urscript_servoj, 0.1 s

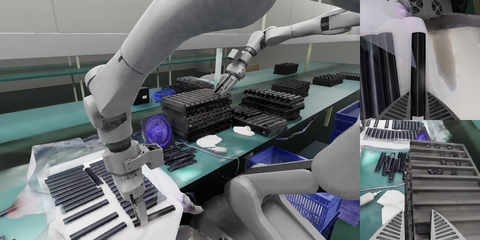R joints 2 -52 -100 -79 48 -8 53, 612 -72 223, 14 68 -72, 99 -7 12, 38. L joints -25 79 159 -67 -11 -31 -45, 336 560 16, -2 -15 -99, -99 14 0, 19. Camera -94 782 490, 71 -60 -36, -64 -77 0
servoj([0.0311, -0.9046, -1.7464, -1.3780, 0.8449, -0.1417, 0.9291]) # right
rq_move(174) # right
servoj([-0.4394, 1.3789, 2.7679, -1.1625, -0.1889, -0.5395, -0.7931]) # left
rq_move(215) # left

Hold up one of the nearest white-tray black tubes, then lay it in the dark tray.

servoj([0.0576, -0.9344, -1.7860, -1.3835, 0.8959, -0.1302, 0.8930]) # right
rq_move(173) # right
rq_move(227) # left
